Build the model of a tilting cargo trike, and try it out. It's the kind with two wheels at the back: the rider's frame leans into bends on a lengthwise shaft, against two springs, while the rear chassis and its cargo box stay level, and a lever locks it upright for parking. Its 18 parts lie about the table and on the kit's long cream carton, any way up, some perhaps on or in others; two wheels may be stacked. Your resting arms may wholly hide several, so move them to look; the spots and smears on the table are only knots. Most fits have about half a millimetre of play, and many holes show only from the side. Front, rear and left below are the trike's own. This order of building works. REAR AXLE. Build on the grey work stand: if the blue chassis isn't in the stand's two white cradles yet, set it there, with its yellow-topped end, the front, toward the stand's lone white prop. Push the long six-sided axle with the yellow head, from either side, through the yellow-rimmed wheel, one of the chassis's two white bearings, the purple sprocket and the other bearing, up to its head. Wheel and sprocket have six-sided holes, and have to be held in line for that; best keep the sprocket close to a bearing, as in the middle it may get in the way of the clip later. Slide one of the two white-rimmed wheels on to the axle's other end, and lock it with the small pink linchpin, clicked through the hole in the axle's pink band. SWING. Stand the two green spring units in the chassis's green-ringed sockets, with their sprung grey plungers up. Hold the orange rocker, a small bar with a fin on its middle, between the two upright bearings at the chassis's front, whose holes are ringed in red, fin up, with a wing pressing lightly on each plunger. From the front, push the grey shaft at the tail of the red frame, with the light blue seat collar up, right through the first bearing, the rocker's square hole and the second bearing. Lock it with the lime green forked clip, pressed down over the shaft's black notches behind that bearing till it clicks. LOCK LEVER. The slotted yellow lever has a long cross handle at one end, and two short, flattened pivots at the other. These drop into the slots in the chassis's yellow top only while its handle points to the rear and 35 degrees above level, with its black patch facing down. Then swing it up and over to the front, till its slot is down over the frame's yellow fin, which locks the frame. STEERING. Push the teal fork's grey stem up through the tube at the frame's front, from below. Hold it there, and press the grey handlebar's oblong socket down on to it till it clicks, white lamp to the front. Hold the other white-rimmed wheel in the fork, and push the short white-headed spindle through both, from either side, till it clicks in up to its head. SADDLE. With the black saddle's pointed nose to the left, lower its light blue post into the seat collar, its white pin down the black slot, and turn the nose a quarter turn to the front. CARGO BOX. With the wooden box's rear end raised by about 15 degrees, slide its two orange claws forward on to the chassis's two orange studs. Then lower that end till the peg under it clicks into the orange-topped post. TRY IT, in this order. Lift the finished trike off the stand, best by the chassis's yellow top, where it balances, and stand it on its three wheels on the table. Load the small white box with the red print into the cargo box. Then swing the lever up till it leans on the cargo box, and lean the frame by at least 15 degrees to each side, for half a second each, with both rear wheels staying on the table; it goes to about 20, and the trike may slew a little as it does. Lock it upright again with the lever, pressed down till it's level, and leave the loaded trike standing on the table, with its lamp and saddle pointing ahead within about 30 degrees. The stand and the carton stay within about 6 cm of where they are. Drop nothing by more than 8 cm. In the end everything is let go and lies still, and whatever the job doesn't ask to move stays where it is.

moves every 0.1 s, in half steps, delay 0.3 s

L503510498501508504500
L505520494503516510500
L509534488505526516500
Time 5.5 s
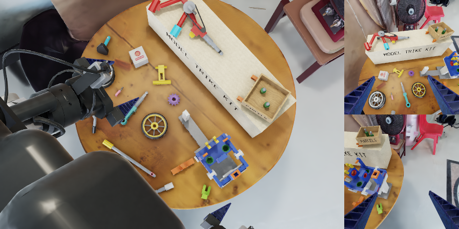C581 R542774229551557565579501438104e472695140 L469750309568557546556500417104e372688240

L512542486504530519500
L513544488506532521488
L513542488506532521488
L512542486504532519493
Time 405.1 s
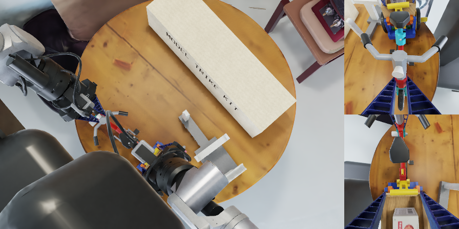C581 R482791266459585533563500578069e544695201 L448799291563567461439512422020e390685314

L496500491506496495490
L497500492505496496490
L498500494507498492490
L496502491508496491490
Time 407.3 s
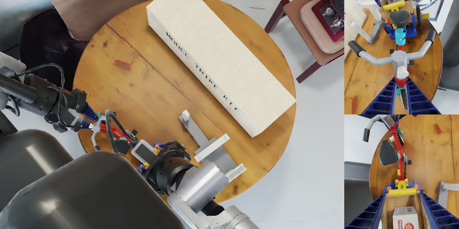C581 R482791266459585533562500578069e545694201 L447800289567566466442517420020e385686309

L512500523480510517490
L514502522480510517490
L513504520482508516490
L509504518485508514490
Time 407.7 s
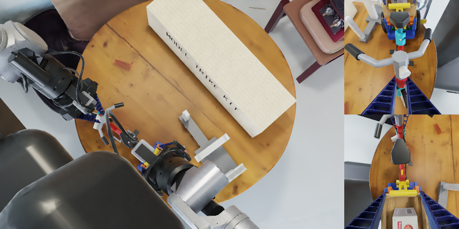C581 R482791266459585533562500578069e545694201 L450799293556567452437497422020e397685318

L506504515488506511490
L503504510495504506490
L502504509495504506490
L502504509492504509490
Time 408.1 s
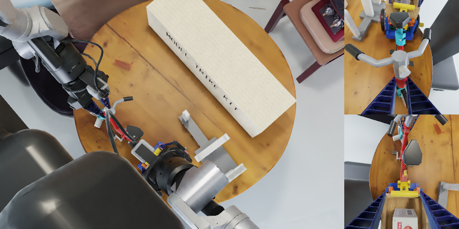C581 R482791266459585533562500578069e545694201 L452799296547566441435481427020e409688321

L504506512492504509490
L501506512492504509490
L500504510495504506490
L498504507e504510492
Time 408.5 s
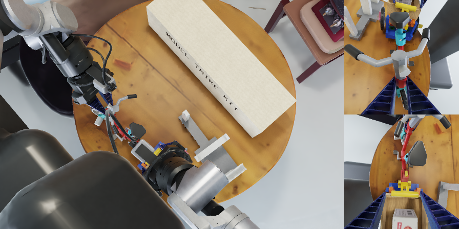C581 R482791266459585533562500578069e545694201 L454800297543564436434473430020e415691320

L495502504
L497502502
L496502501
L496502501
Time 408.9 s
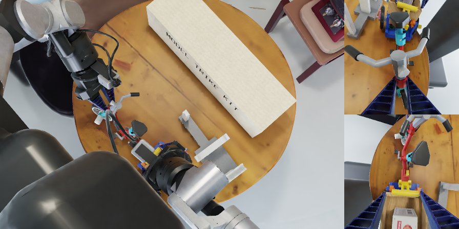C581 R482791266459585533562500578069e545694201 L454800298540563434433470432020e418694318

hold
hold
hold
hold
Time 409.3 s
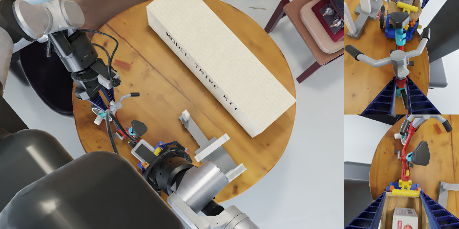C581 R482791266459585533562500578069e545694201 L454800298540563434434470432020e418694318

hold
L492498493510496493490
L485496486519494486490
L488498487511494492490
L493498488510496493490
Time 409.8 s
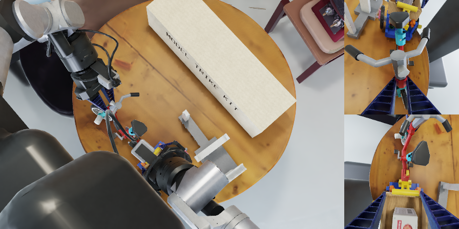C581 R482791266459585533562500578069e545694201 L454800298541564435433472431020e417693318

L493498490514496489490
L488498487513494490490
L494500492506496495490
L495500494506496495490
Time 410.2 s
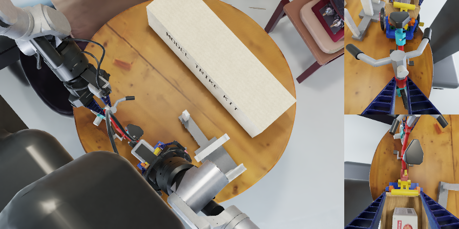C581 R482791266459585533562500578069e545694201 L452799296549567444434487426020e406687321

L496500495510496493490
L491500492510496493490
L494500492510496493490
L494500495508496494490
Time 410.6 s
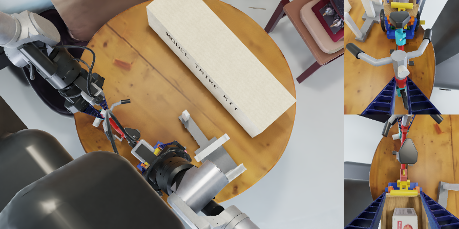C581 R482791266459585533562500578069e545694201 L450799294554568449435494424020e399686319

hold
hold
hold
hold
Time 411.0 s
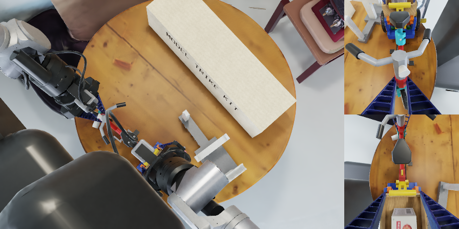C581 R482791266459585533562500578069e545694201 L449799293557568454437501423020e395685318

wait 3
R498504501
R498508501
R498508501
R498506497500500500460
R498504497500500500460
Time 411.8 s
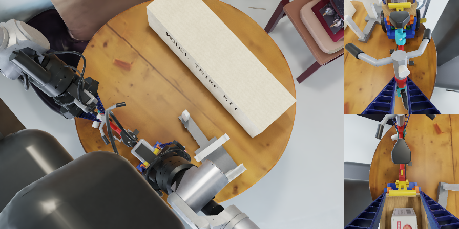C581 R482791267459585533562500578069e544694201 L449799293557568454437501422020e394685317

R499502496500500500460
R500502497498502501460
R500502497498502501460
R499502496500500500460
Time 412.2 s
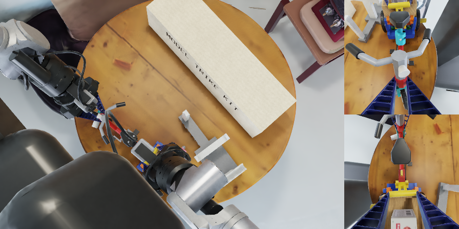C581 R482792267459585534562499578053e544695201 L449799293557568454437501422020e394685317

hold
hold
hold
hold
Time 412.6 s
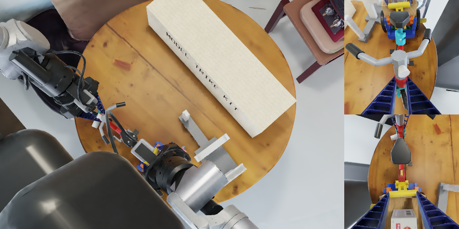C581 R482792267459584534562499578053e544695201 L449799293557568454437501422020e394685317

R489498506498500501509
R478494517
R468496524
R470498527
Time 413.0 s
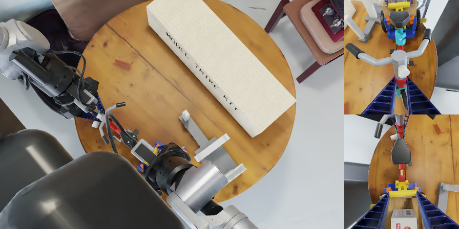C581 R482792267459585534563500578053e543695202 L449799293557568454437501422020e394685317

R472504526
R474510525
R477516522e468520511
R478520521e467520510
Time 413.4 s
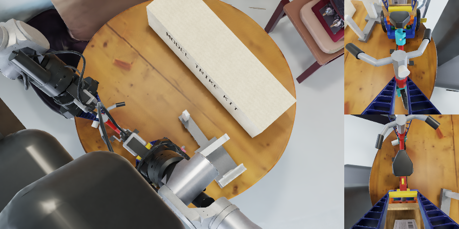C581 R475792271458585533563501578055e539697206 L449799293557568454437501422020e394685317

R482524519
R485526516
R493516510
R498516507
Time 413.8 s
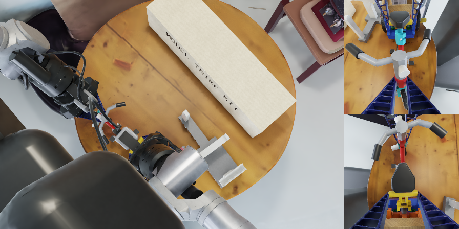C581 R471796275458585533563501578054e534700208 L449799293557568454437501422020e394685317

R496518505
R498518504
R498510504
R500510503
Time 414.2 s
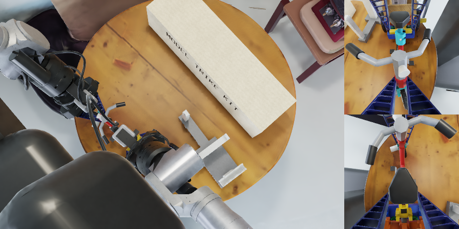C581 R469800276458584533563500578054e530702210 L449799293557568454437501422020e394685317

R500510503
R501510502
R501510502
R501510502
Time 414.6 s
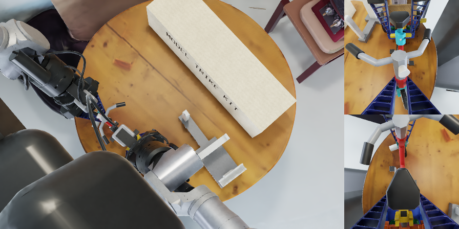C581 R469803277458584533563500578054e529703211 L449799293557568454437501422020e394685317

R501508502
R503506500
R503504498e495506494
R503504498
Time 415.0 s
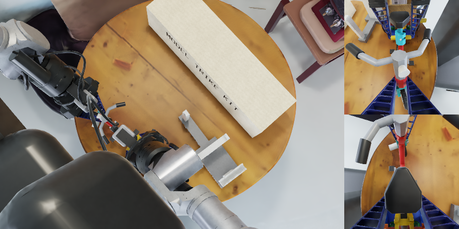C581 R469804277458584533563501578054e528703211 L449799293557568454437501422020e394685317

R504504499
R504502499
hold
hold
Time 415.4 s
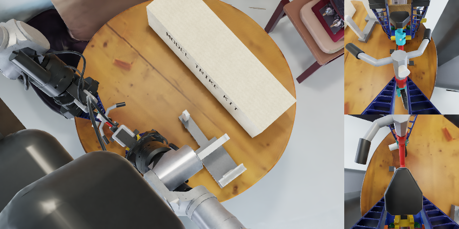C581 R469804277458584534563500578054e527704211 L449799293557568454437501422020e394685317

hold
R503502500500500497514 L500500500498500501514
R503502500500500500512 L500500500498500501512
R495496506501502502507 L500500500500502500510
R498496507 L499500496
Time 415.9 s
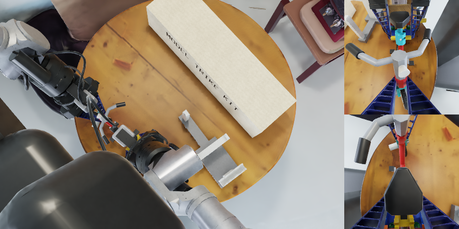C581 R469805277458585533562500578056e527704211 L449799293557568454437501422021e394685317

R494494505
R494496502
R503486498 L492490503
R508476494 L486480511
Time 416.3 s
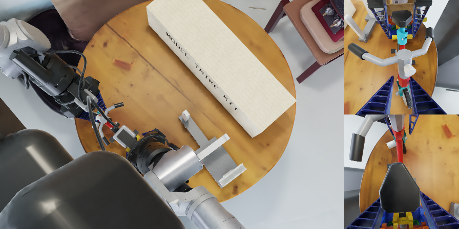C581 R470805276459585533563500578065e527704210 L449799293557568454437501423031e395685318

R520460487 L472466523
R525446484 L466456525
R527438482 L463452530
R524434482 L464450529
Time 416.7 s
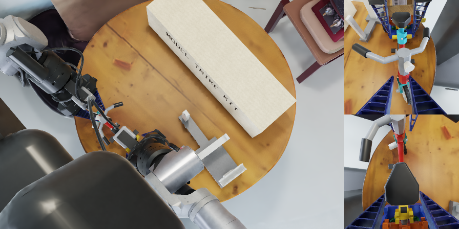C581 R471801275459585533563500578065e531702208 L446796295557568454436501423031e393681319

R514460492 L479470518
R504486502e504500489 L494490505
Re497506492 L502498496
hold
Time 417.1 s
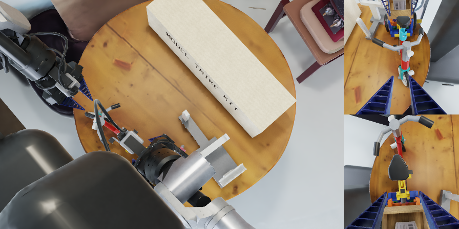C581 R476790271459585533563500578065e539699203 L439787301557568454436501423031e389674321

hold
hold
hold
hold
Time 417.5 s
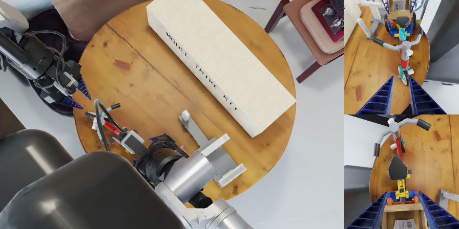C581 R476790271459585533563500578065e539699202 L439787301557568454436501423031e389673321

hold
hold
hold
hold
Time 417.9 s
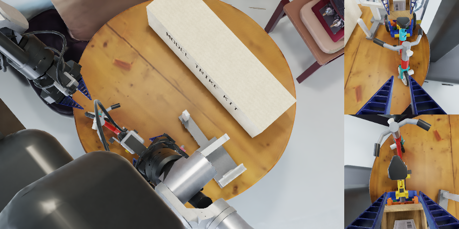C581 R476790271459585533563500578065e539699202 L440787301557568454436501423031e389673321

hold
hold
hold
hold
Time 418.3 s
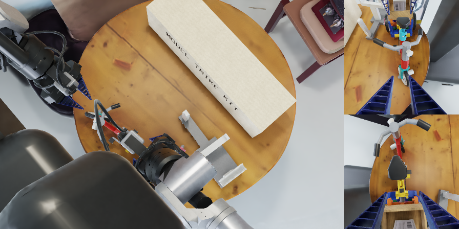C581 R476790271459585533563500578065e539699202 L440787301557568454436501423031e389673321

hold
hold
hold
hold
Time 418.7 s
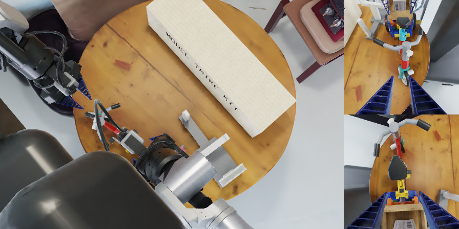C581 R476790271459585533563500578065e539699202 L440787301557568454436501423031e389673321

done
